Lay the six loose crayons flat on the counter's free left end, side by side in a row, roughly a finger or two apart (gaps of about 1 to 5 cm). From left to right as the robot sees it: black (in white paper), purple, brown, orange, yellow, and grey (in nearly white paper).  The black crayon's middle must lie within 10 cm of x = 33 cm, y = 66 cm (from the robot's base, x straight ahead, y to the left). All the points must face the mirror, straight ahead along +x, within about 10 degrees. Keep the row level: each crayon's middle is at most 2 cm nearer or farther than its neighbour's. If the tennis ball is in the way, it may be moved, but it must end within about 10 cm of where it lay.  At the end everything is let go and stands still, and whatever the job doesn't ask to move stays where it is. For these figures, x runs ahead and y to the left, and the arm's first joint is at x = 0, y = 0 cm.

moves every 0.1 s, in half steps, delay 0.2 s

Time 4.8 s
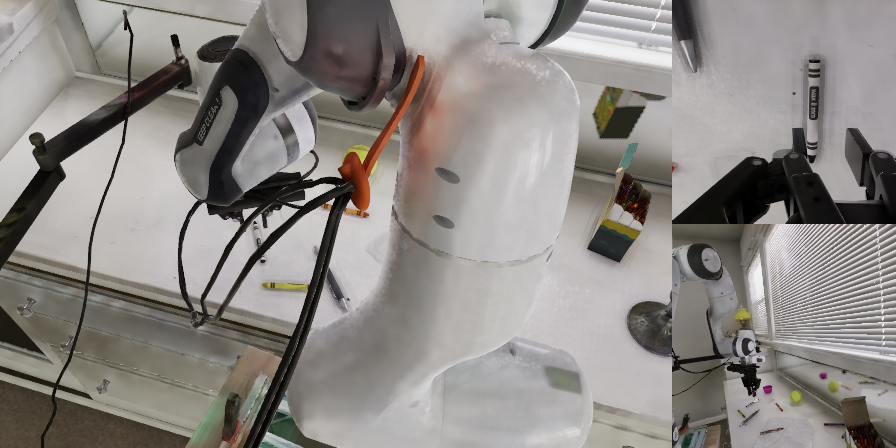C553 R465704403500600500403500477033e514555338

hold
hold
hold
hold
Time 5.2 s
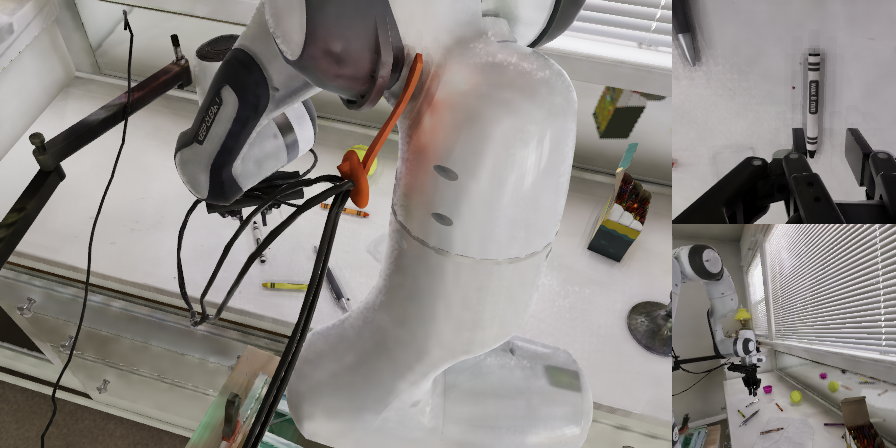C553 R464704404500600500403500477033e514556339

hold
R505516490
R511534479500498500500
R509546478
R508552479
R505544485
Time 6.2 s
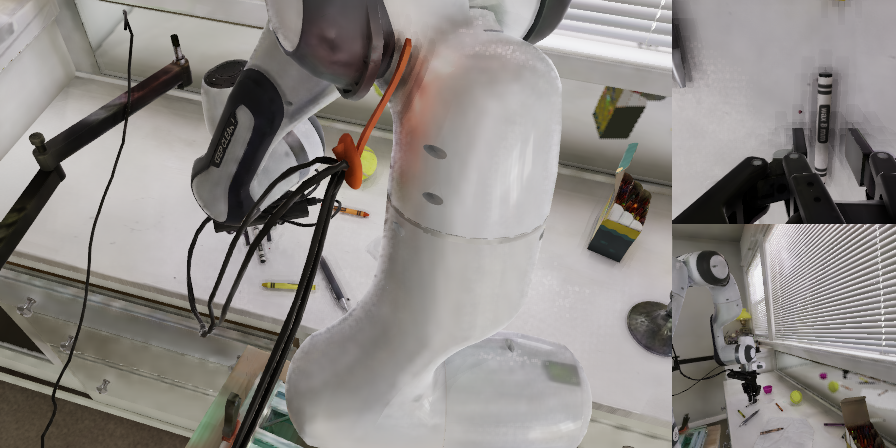C553 R466712402500600500403500476033e514559345

hold
hold
hold
R501500501500500500467
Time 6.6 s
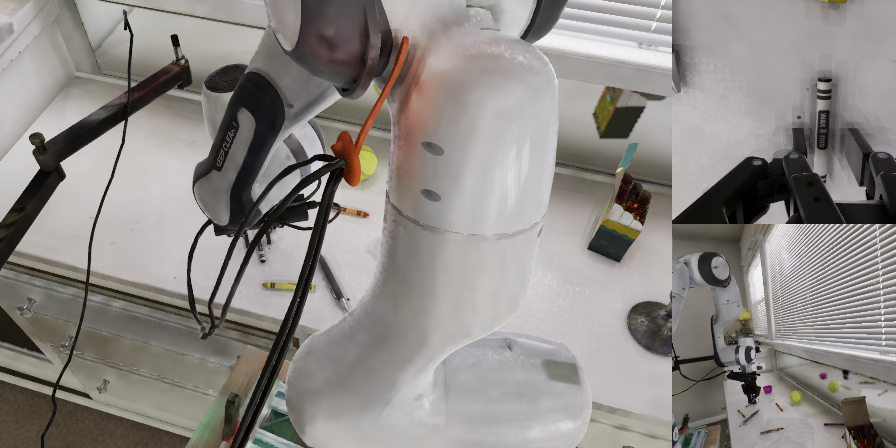C553 R465713402500600500403500476033e514560345

R503500500500500500467
R501500499500500500471
R500500500500500500481
R500486500500500500490
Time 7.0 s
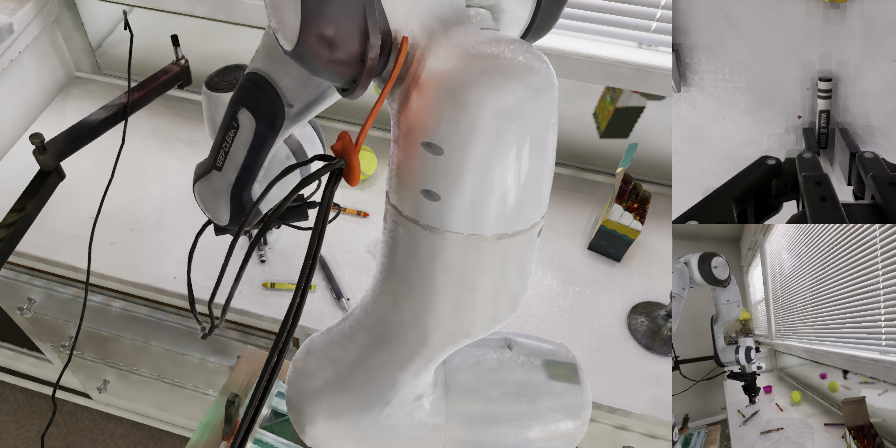C553 R466713402500600500403500476014e514560345

R500470500500500500492
R500450500500500500492
R502430496500500500492
R507438493
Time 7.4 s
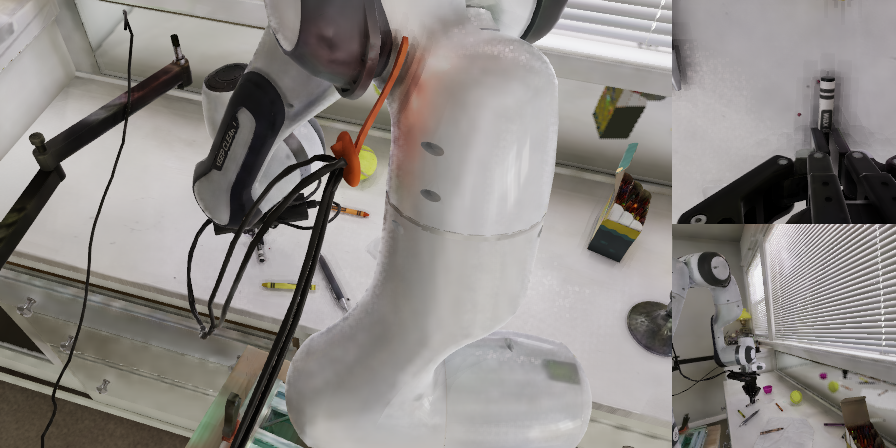C553 R465713402500600501403500477008e514559345

R515454489
R519472482496496496492
R519486480494496497492
R518490478493498498492
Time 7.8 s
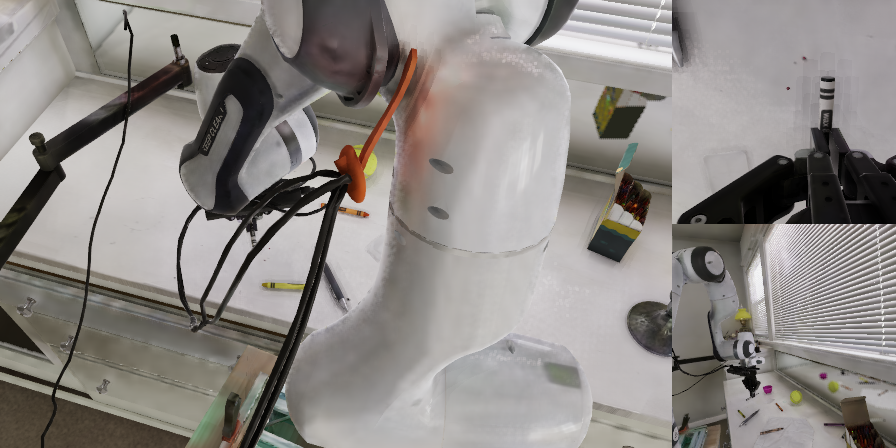C553 R463706404499600503403500477008e514557340

R515492484
R510492491
R504494496
R500496497
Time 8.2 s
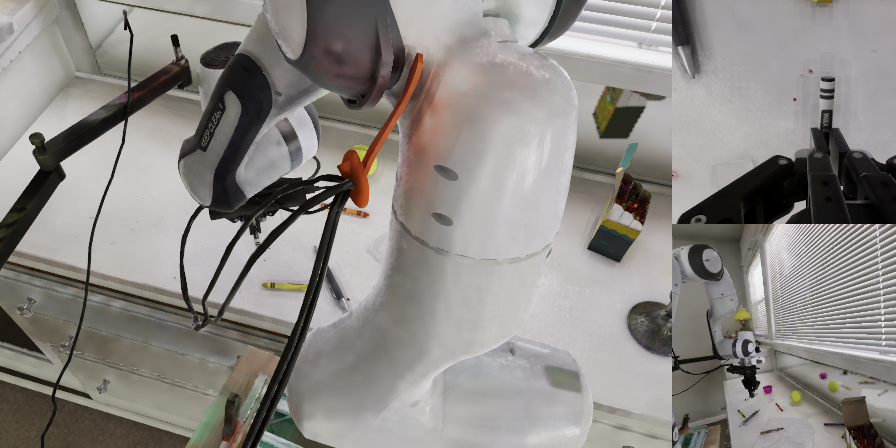C553 R465705402500600500403500477008e514556339

hold
hold
hold
hold
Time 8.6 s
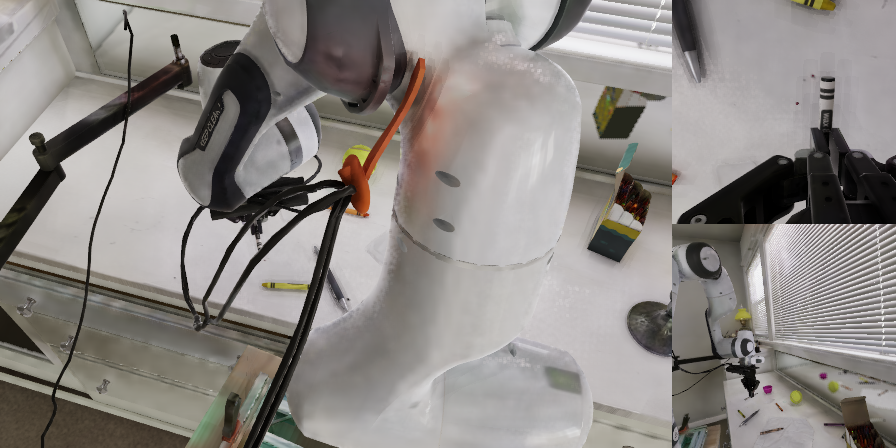C553 R466704401500600500403500476008e514555337

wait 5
R474500516504510510492
R449498530508520520492
R423496543511528530492
R409498548511534536492
R402502549510536540492
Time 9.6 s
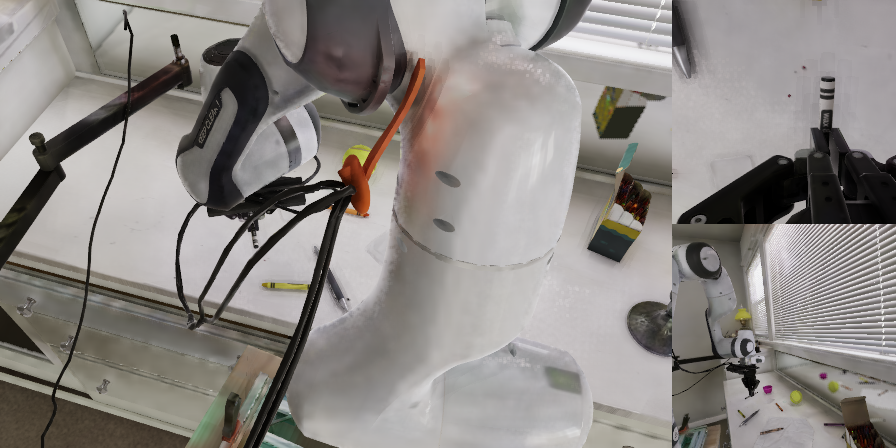C553 R463703403496600502402496481008e514555338

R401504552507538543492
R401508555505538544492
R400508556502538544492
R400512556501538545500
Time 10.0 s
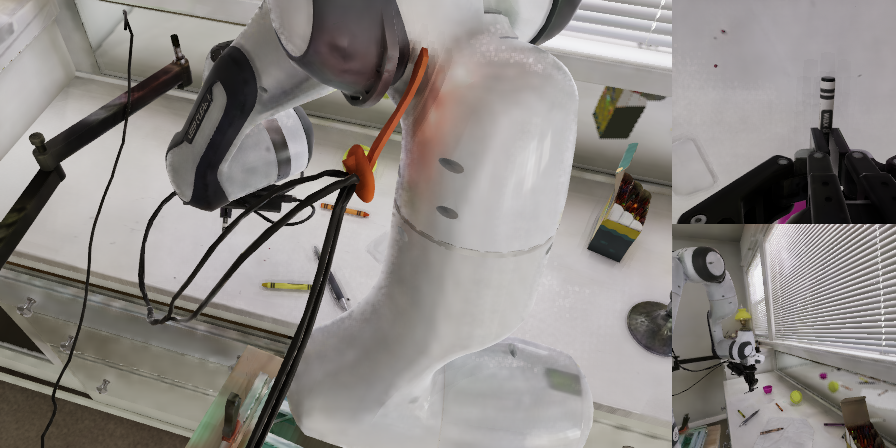C553 R451702409479597510402479496005e515557342

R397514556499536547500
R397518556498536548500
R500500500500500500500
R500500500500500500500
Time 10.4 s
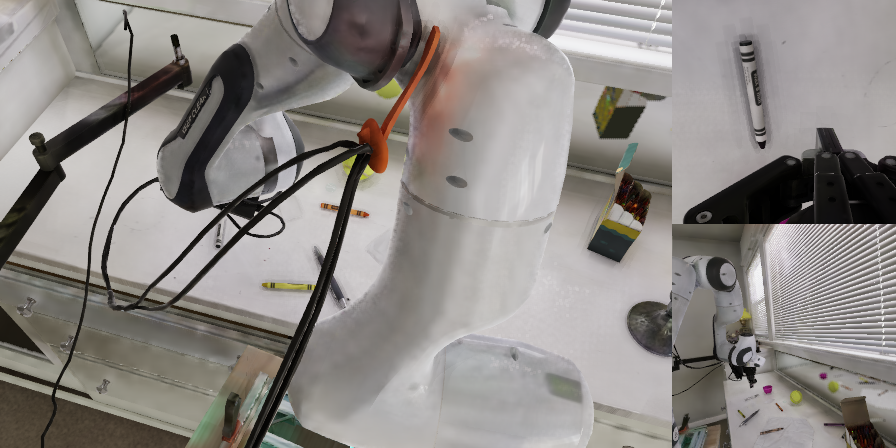C553 R439702416462591517409460510000e517562349

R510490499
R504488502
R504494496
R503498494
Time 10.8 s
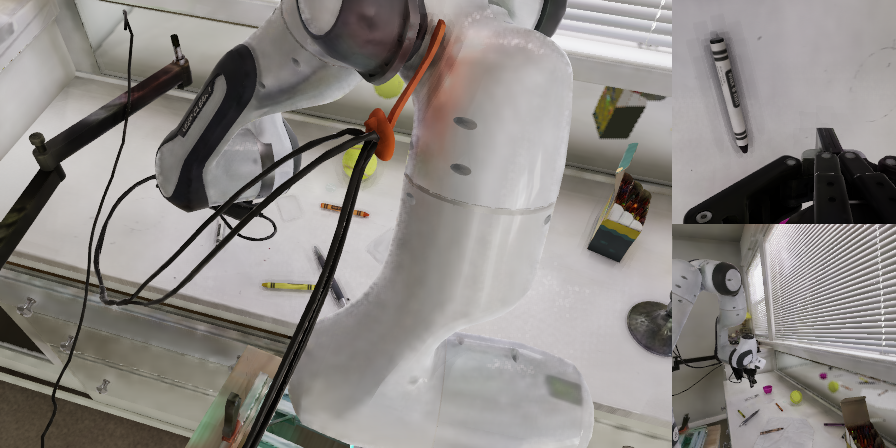C553 R437702417459590517410457512000e518565353

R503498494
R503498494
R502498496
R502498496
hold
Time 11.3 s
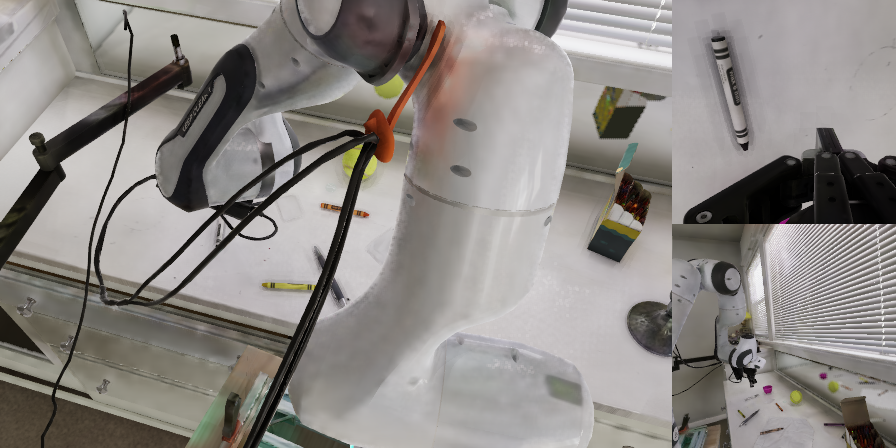C553 R437702417460590518410457512000e518565352

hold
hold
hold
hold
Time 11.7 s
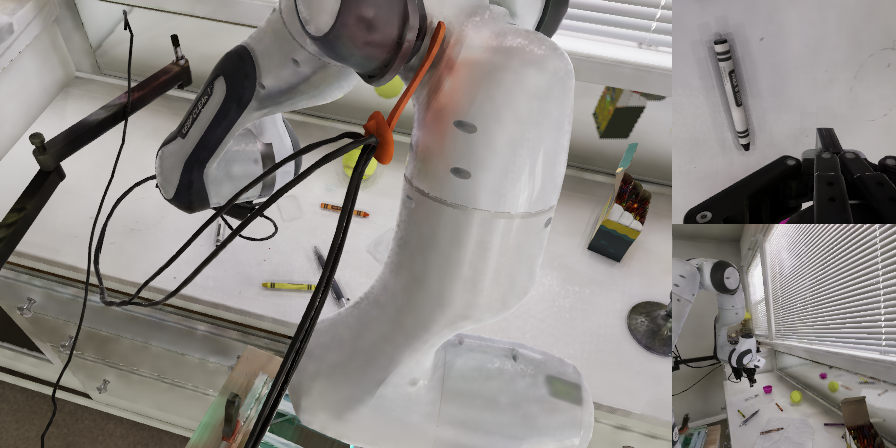C553 R437701416460590518410458512000e518564352

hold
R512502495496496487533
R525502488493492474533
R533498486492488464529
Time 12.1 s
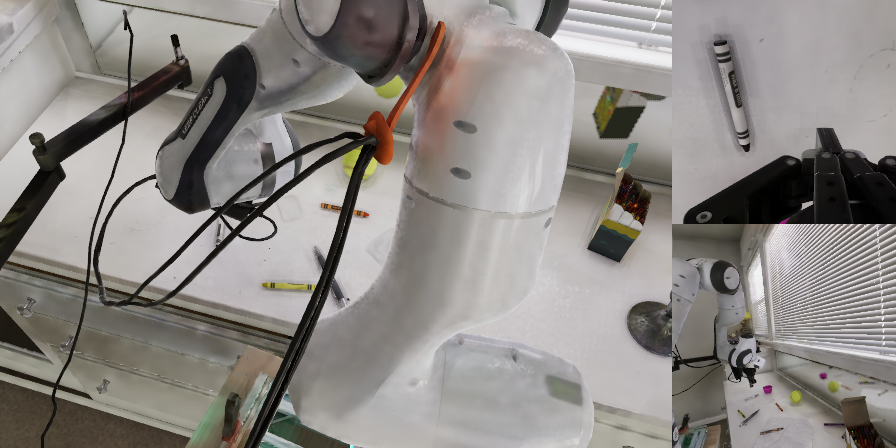C553 R438702416461590517410458512001e517564351

R535490487490486460520
R530486489492486461511
R527490491492488467500
R524496494491490473500
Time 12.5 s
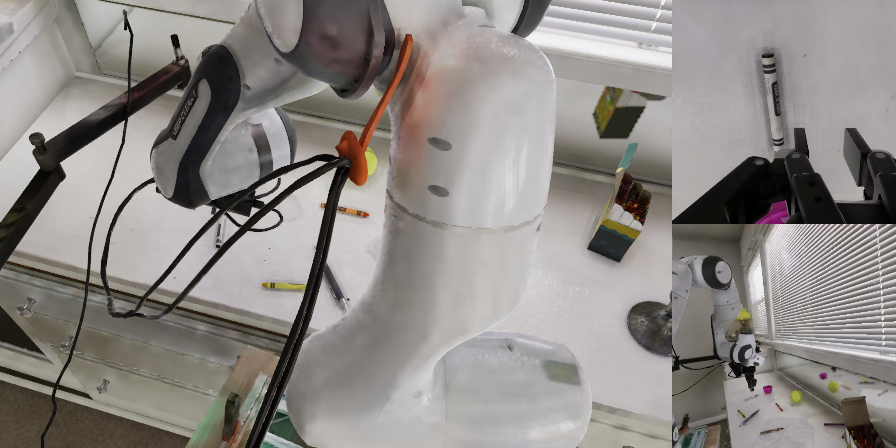C553 R443703412476597510403475508032e512560346

R514502498492492483500
R510506499493492487500
R507510499493492487500
R509510498494492484500
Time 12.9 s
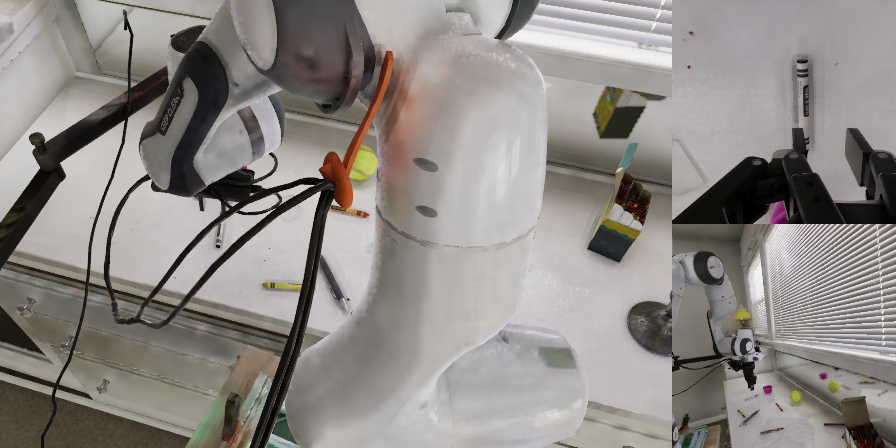C553 R448701410490599506401490505033e508558341

R507508496492492483500
R503506497492492485500
R497506500495494491500
R493506504497496497500
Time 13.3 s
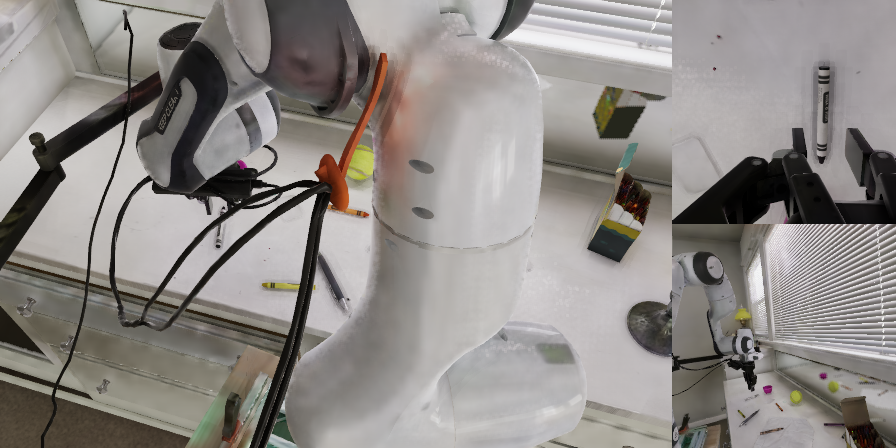C553 R451701409498600502400498502033e507558341

R493508504
R493508504
R490508504
R490508504
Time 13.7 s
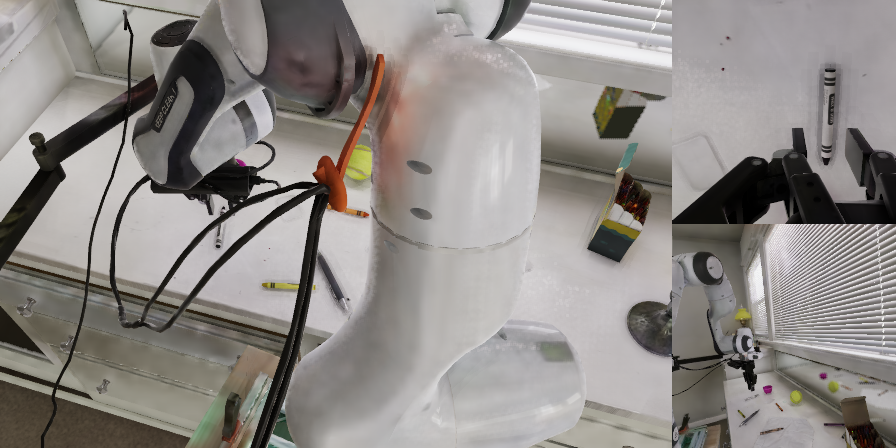C553 R451701409501600501400501501033e507558341

R490508504
R493510504
R497510503
R497510503
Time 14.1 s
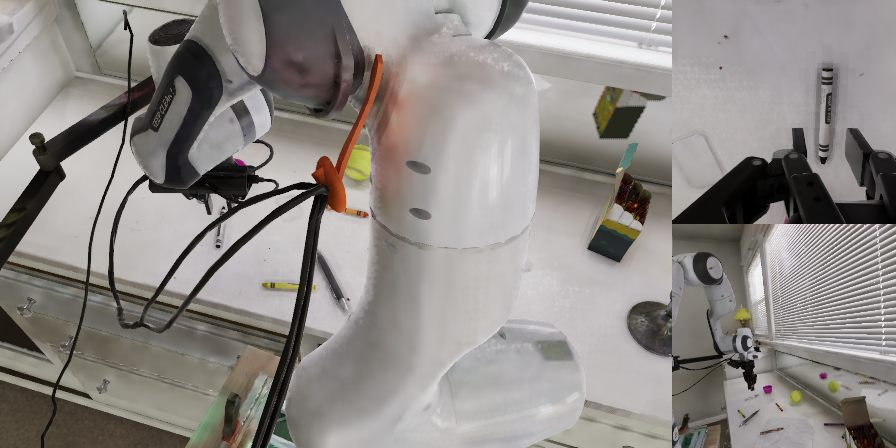C553 R451701409501600501400501501033e506558341

R499506501
hold
hold
hold
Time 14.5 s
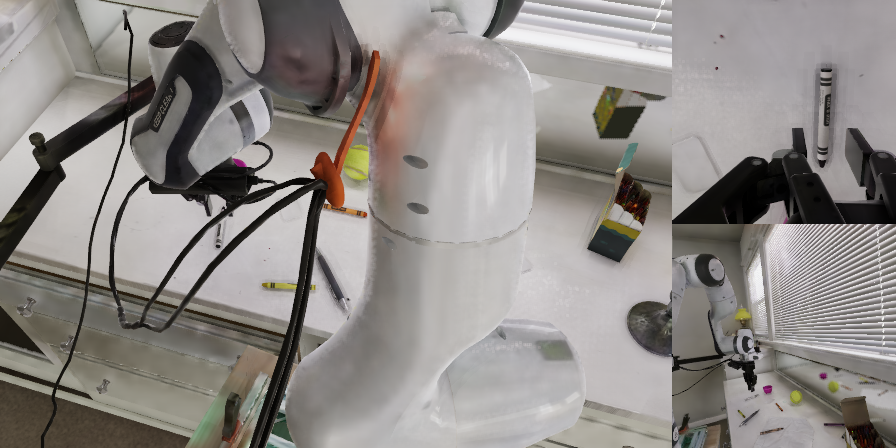C553 R450702409501600500400501500033e506559342

hold
R494516500
R489536500
R489550500
R487558501
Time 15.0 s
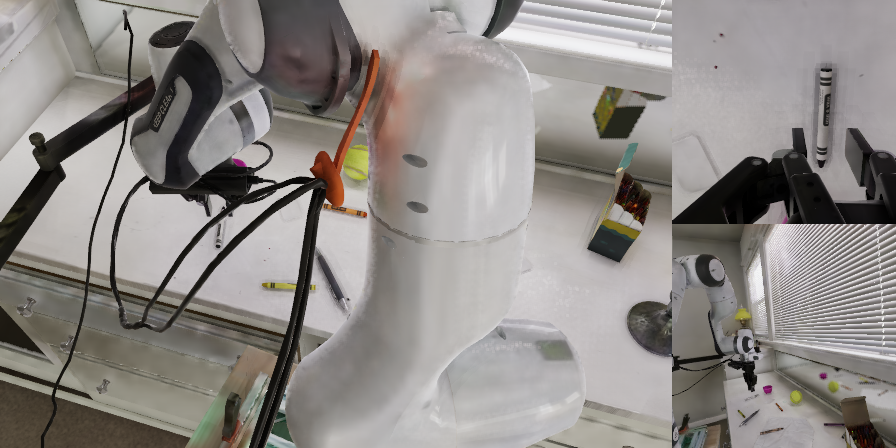C553 R450703409501600500400501499033e506559343

R489552502
R490542504
R490524504
R491512505501506501500
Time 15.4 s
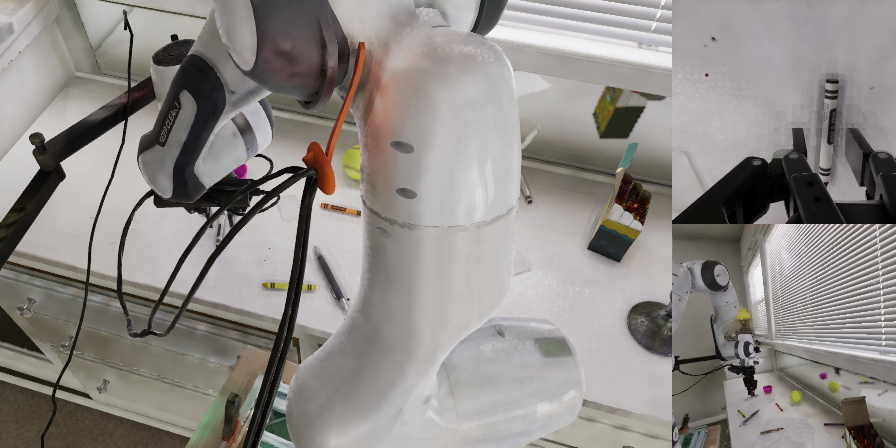C553 R450710409502600499400502497033e504562347

R491504505503506500500
R491502505504506502500
R491502502
R493504501
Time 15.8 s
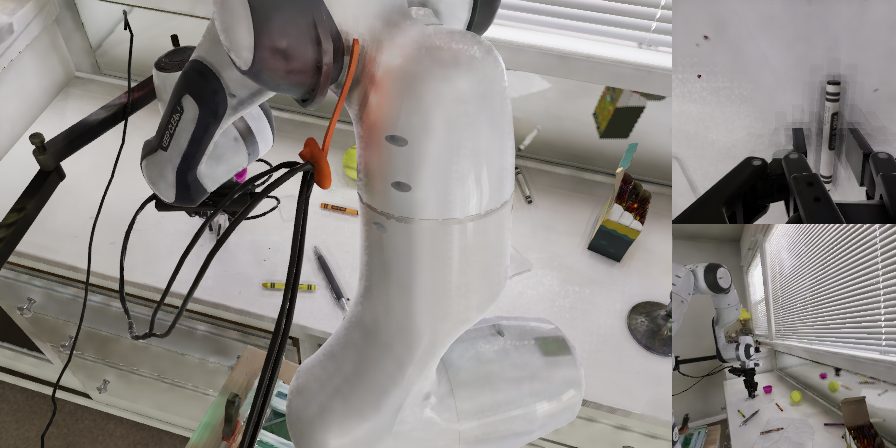C553 R450712409501600499400501498033e504564349

R494504500501504501467
R497504500501502501467
R500502500500500500471
R500502500500500500481
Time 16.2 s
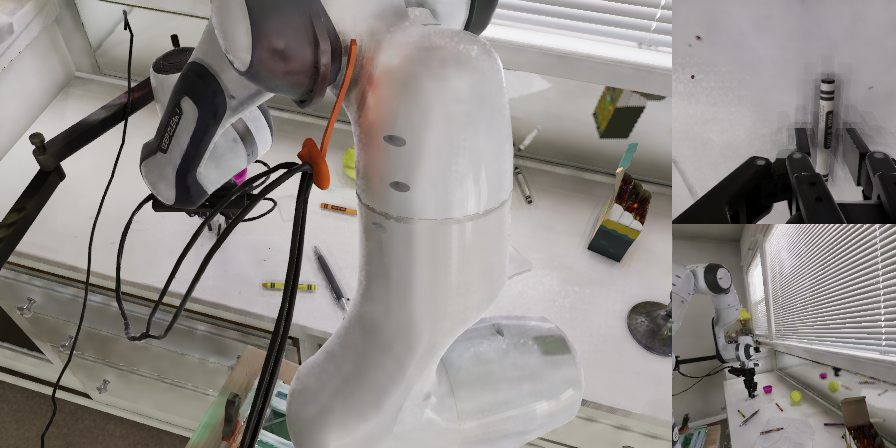C553 R449712409501600500400501499024e503564349

R500486500500500500490
R500470500500500500493
R500448500500500500493
R500428497500500500493
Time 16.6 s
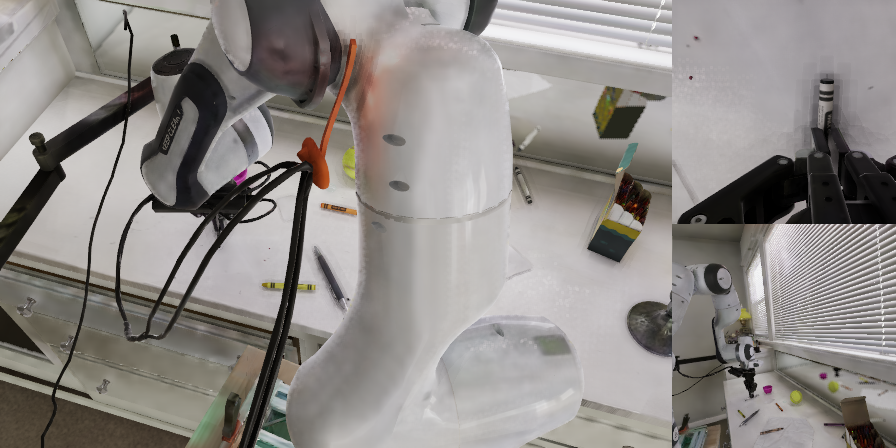C553 R449713409501600500400501500008e503564349

R503436492
R508450488
R512468484
R514482479493498498493
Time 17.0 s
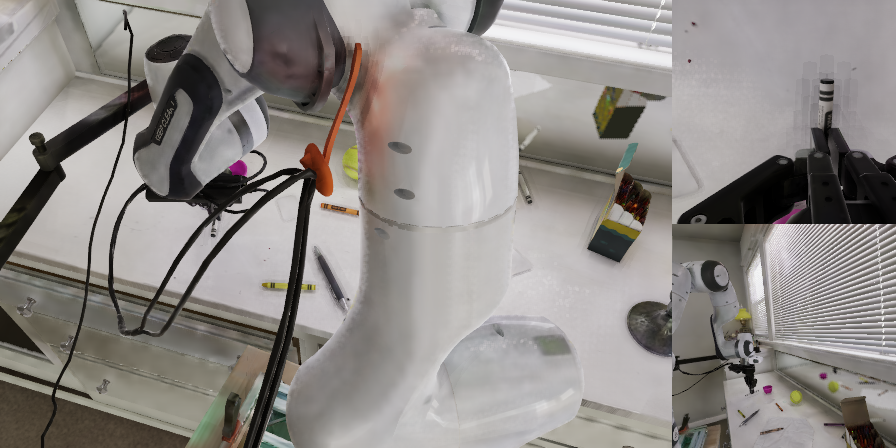C553 R447707412500600503400500500008e504562346

R514486479493498498493
R514486479493498498493
R512486484
R510488488
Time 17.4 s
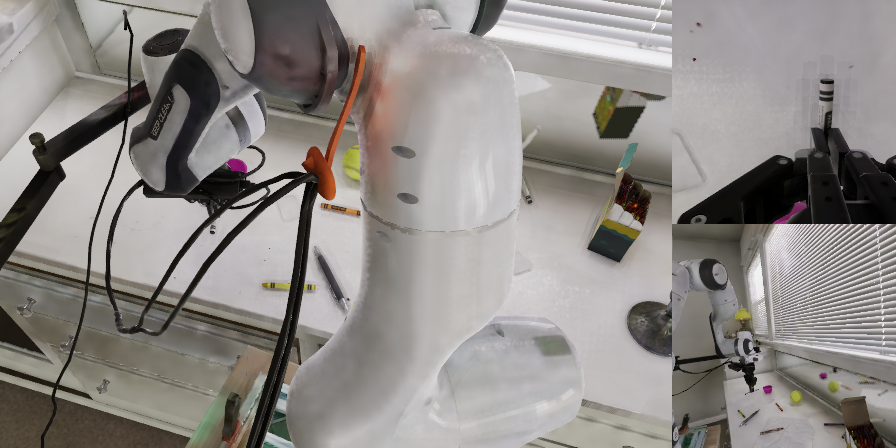C553 R447705411501600502400501501008e504561345

R506492492
R503496494
hold
hold
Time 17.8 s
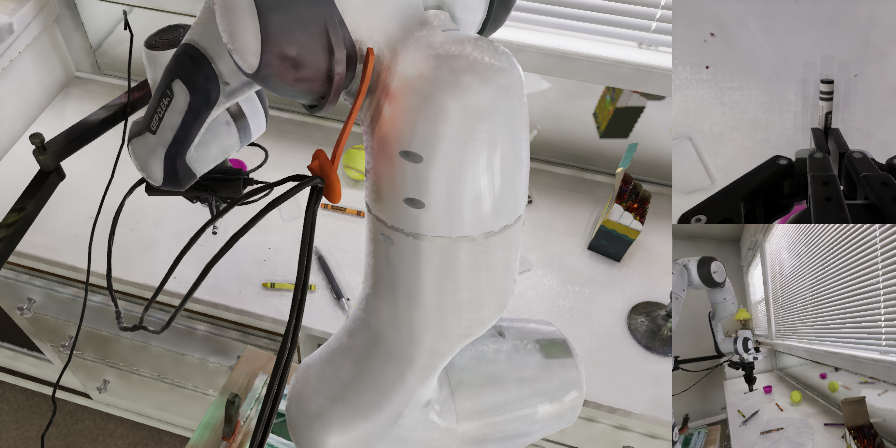C553 R449704409501600500400501500008e505560343

hold
R498502504
R498502504
R498502504
R498502504
R497502503
R497502503
R497502503
R480500513505508514493
R461498525510516526493
R446498533513520537493
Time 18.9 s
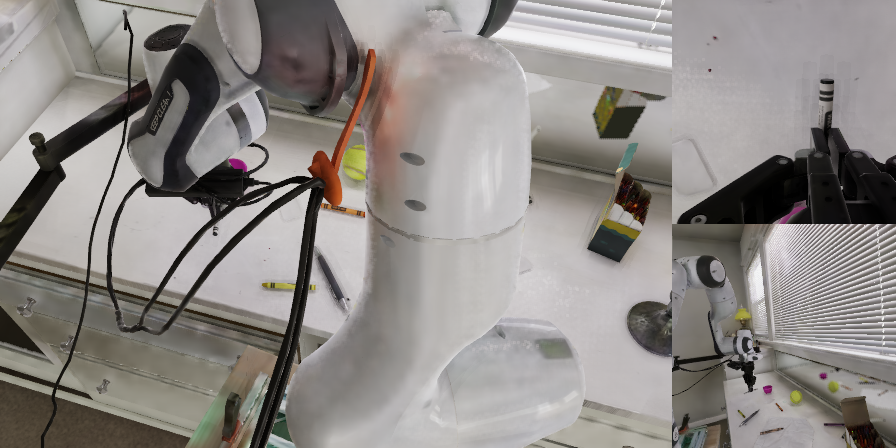C553 R449703409501600501400501500008e506559343

R442502531514522542493
R439508528512524543493
R439510528511524544492
R436514528511524544493
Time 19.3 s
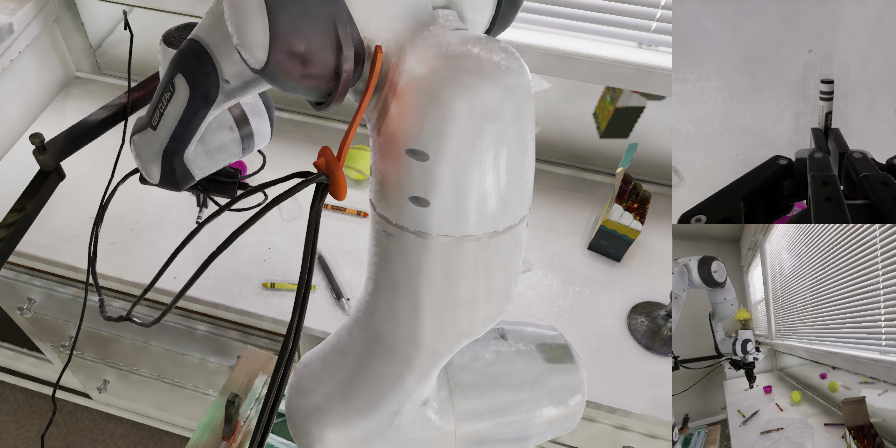C553 R441701414485599507402484510008e507560345

R435516530509522546493
R434520531508522547493
R434524531506522548493
R436530531505522547493
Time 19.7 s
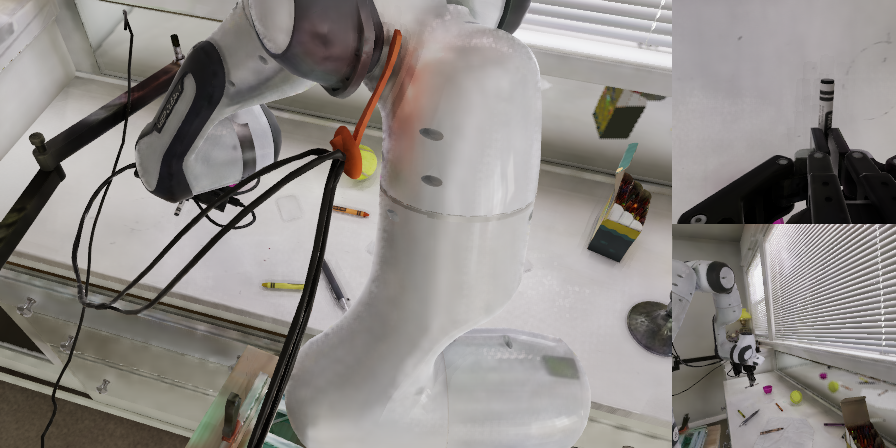C553 R433702419465592516409463520008e511564351

R439532528504520545493
R448528523501516537492
R451526523502510528493
R455522522501506518492
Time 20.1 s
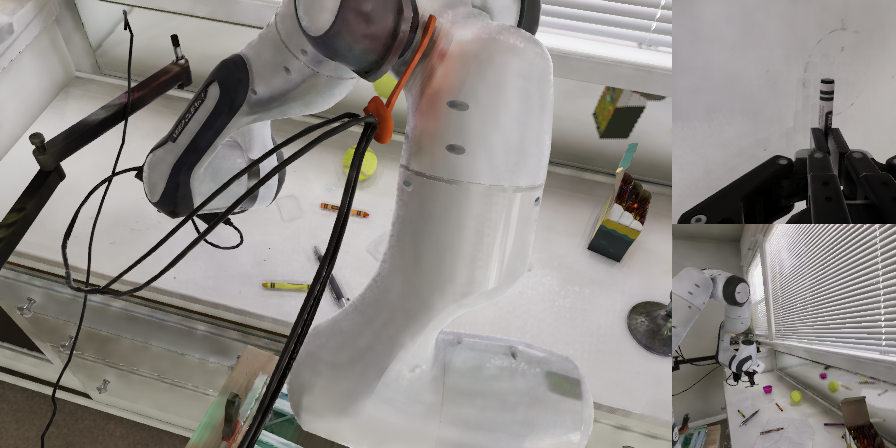C553 R426705422449583522421445527008e517574361

R458518522502504514493
R464510517502502509492
R467510514504500507493
R470512511
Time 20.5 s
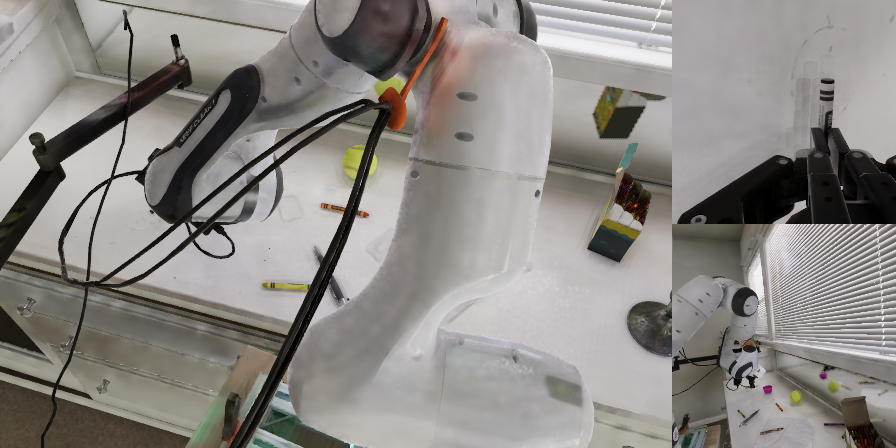C553 R422708424443579524427439531008e520582367

R468514510
R470516509
R471518510
R477516510
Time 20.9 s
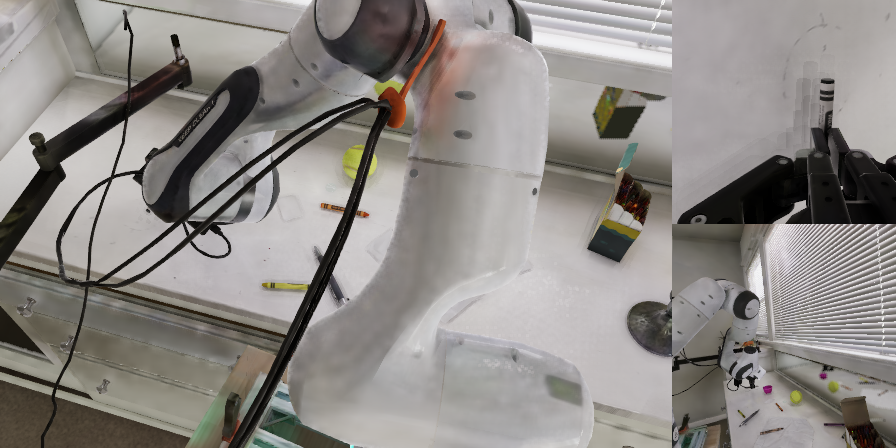C553 R420709425442578524428438531008e520584369

R481514509
R485512508
R488510508
R488510508
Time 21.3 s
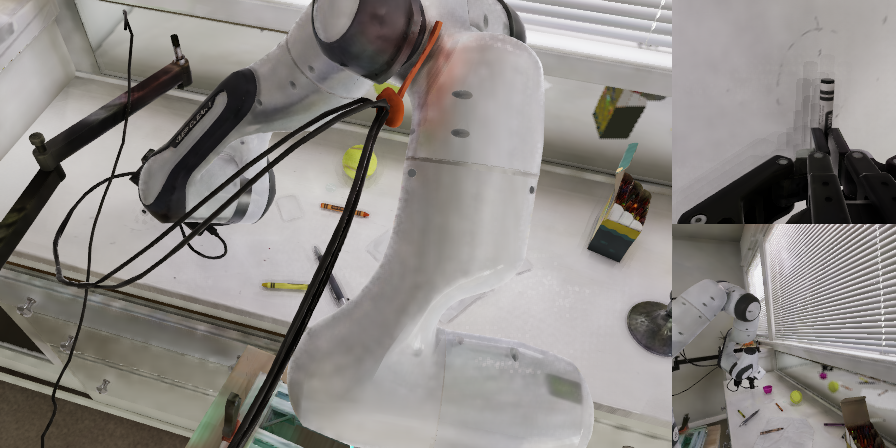C553 R418710425442578524429437530008e519585370

R488510508
R488510505503500500514
R491506502501500501510
R494502503500500500509
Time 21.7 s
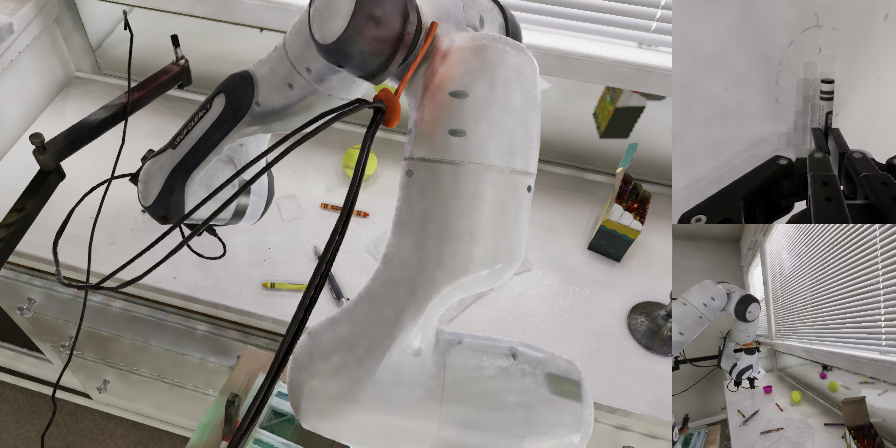C553 R418711426442577525429437530008e518586370

hold
hold
hold
hold
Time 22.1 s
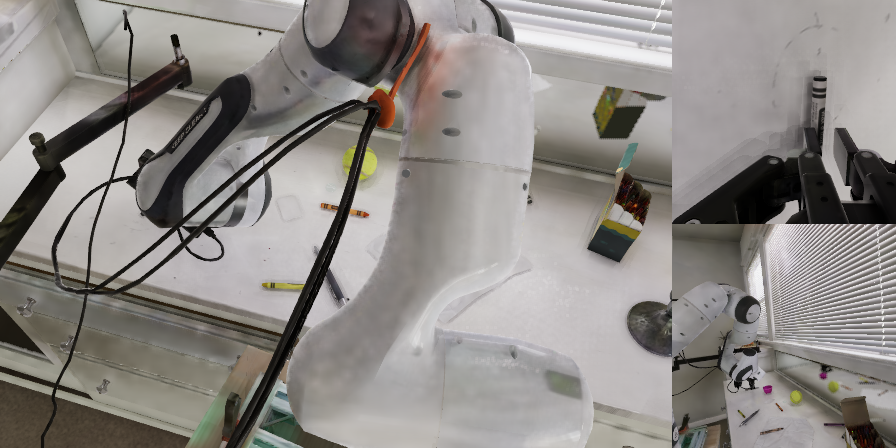C553 R417711426441577525429436529017e517587371

hold
hold
hold
hold
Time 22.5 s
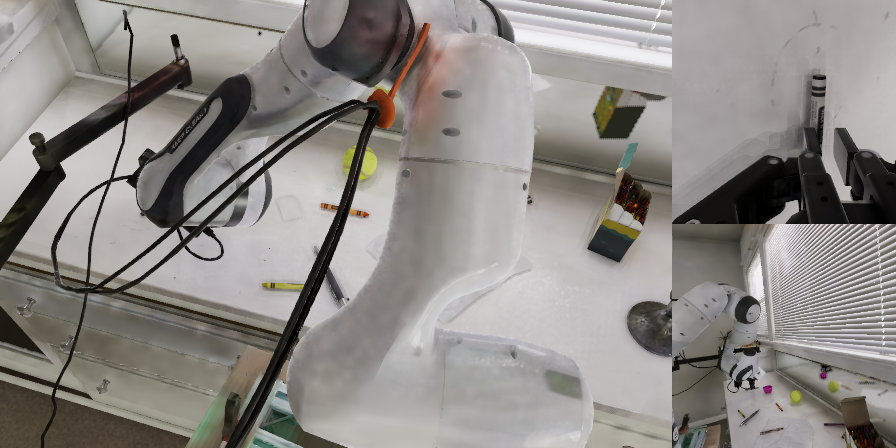C553 R417711426441577525429436529017e517587371

hold
hold
hold
hold
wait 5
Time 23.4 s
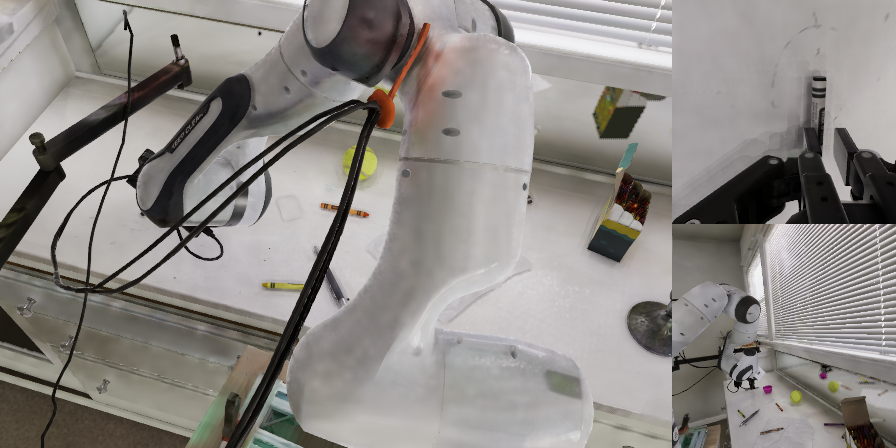C553 R417711426441577525429436530017e517587371

hold
R514486495
R529472490
R553458484499502499500
R573448476496504496500
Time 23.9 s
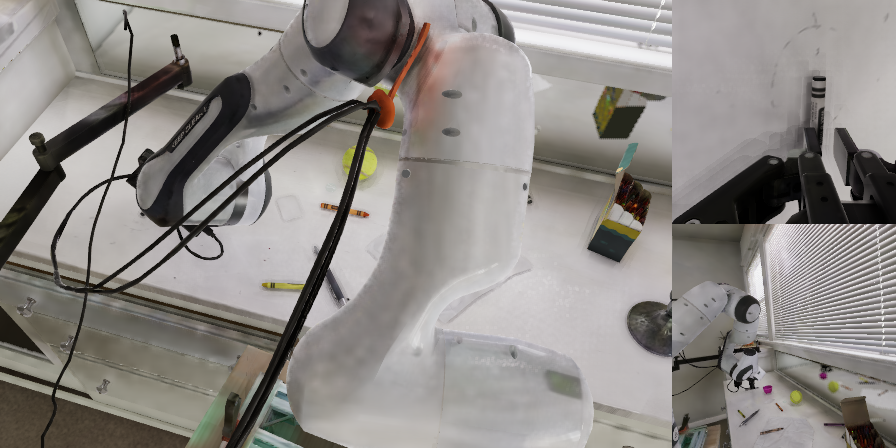C553 R417711426442577525429437530017e518586370

R590448474495506491516
R600452473492506488516
R604460475493506487512
R607466478493508487500
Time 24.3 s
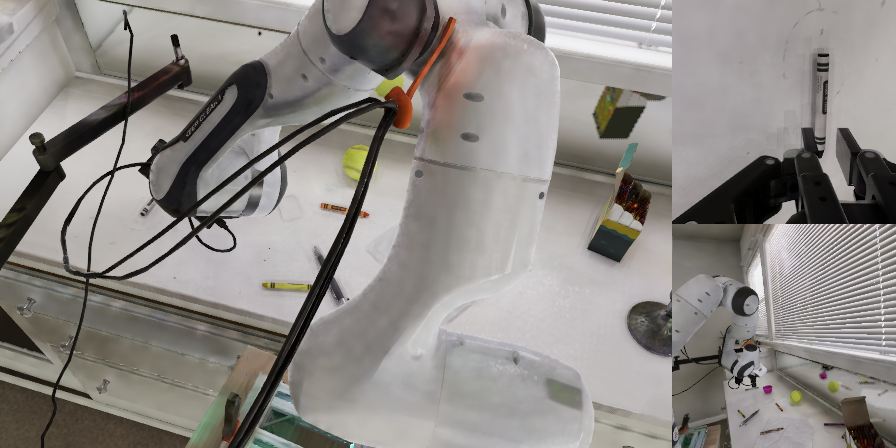C553 R425705426444579525428439532025e523580366

R606474482493508487500
R605480485493508487500
R602484488493508487500
R602486490493508487500
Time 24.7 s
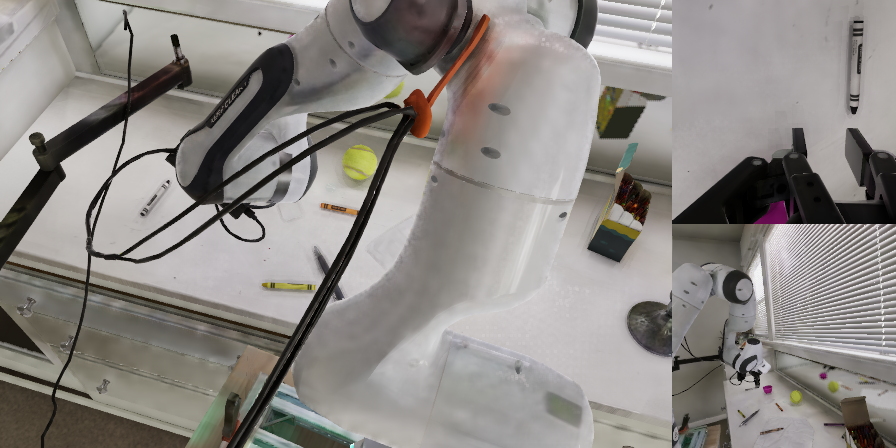C553 R441702425451583524425445537033e528571359

R600486490495508488500
R598486492495508488500
R598486492495506488500
R597486493495506488500
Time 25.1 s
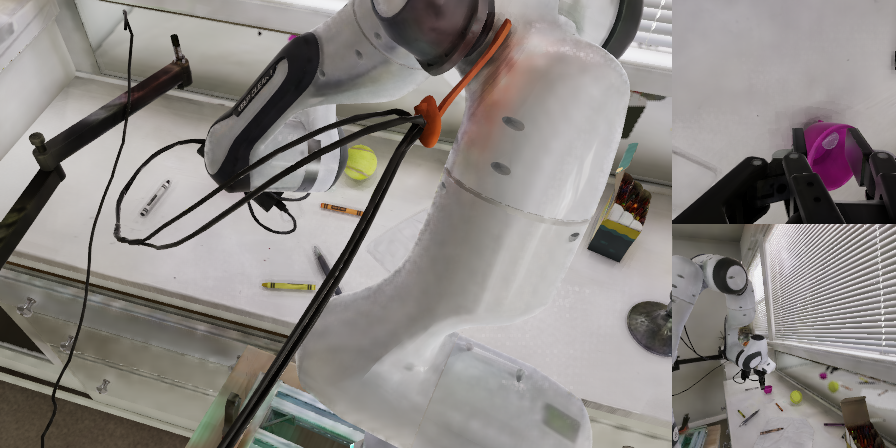C553 R456701426458587523424452543033e532566352

R597484493495506488500
R597484493498506489500
R595486491498504489500
R595488491499504487500
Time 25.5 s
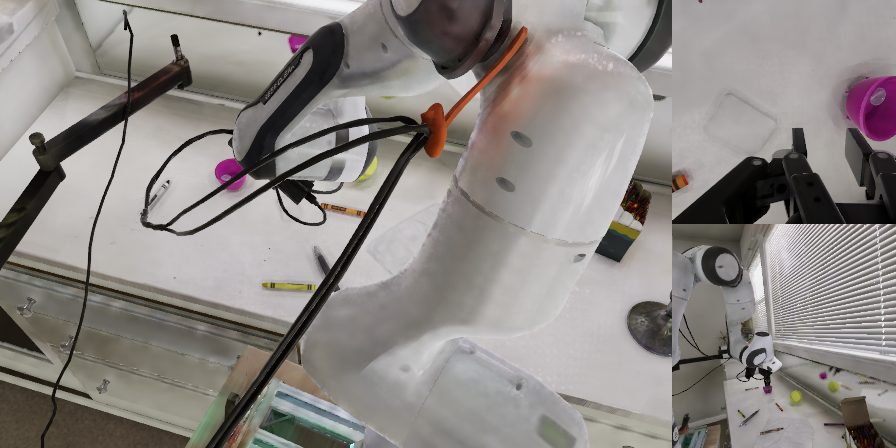C553 R471700427464591522424458549033e535562347

R594488493498502486500
R594488493498502486500
R595488494498502486500
R599488496498502486500
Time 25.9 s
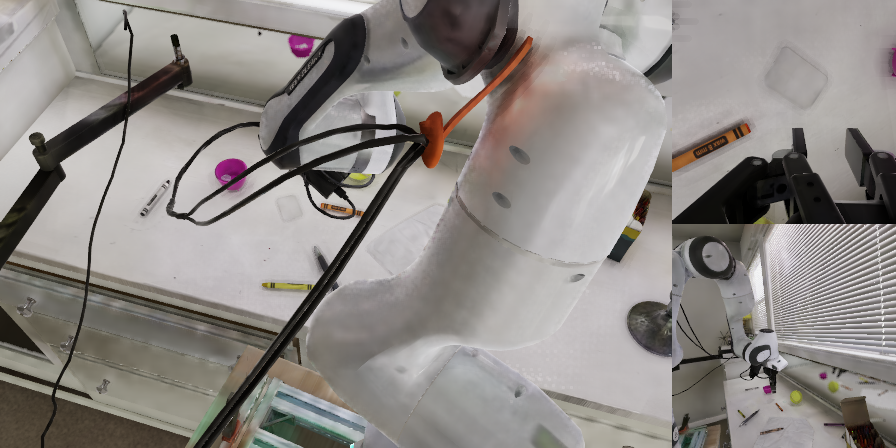C553 R485699427471593521424464554033e536558341

R602490496496502487500
R602492496496502487500
R601492497498502489500
R598492500498502489500
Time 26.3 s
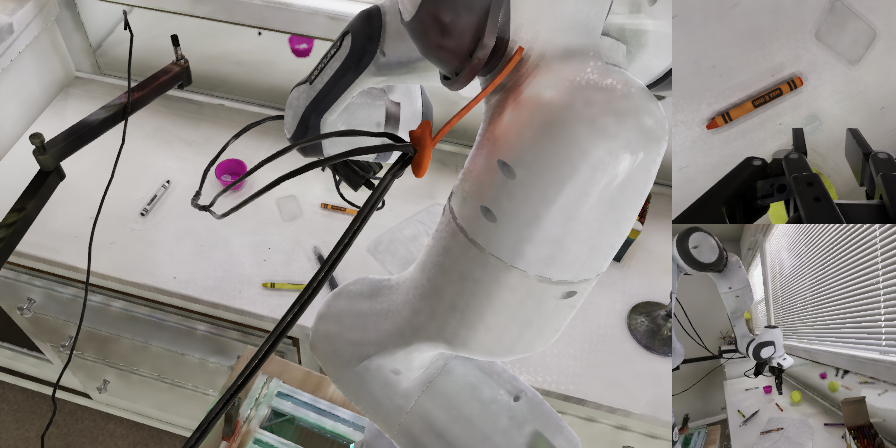C553 R500698427478596519425471559033e536556337

R596492501498500489500
R596494504496500487500
R594494508498500486500
R594496511498502489500
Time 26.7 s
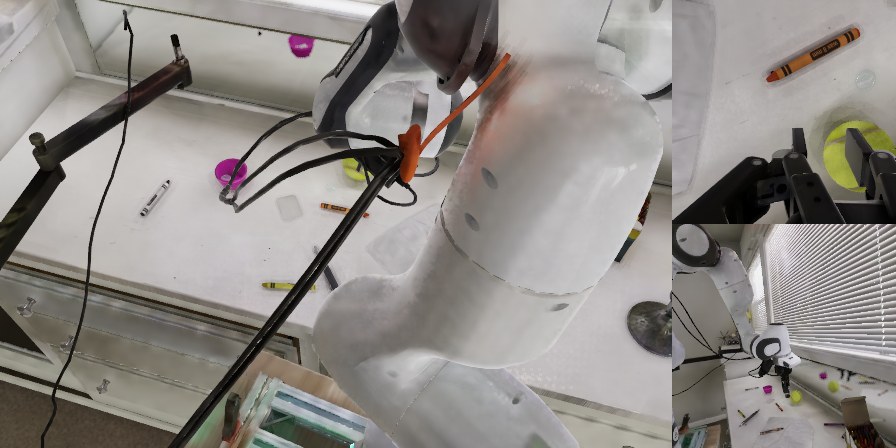C553 R515697426486597518426477563033e535554333

R590498512498502489500
R586502514496504490500
R583504514496504490500
R581508515496504490500
